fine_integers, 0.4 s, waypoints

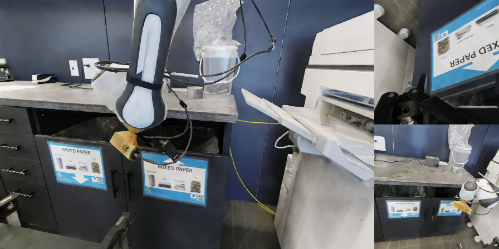R 564 -52 -145, 45 -33 -83, 60 80 1, 88. Camera 13 -235 162, 93 20 -31, 22 -98 2
56416,-5199,-14512,8231,24349,-2387,8793

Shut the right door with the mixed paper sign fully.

done
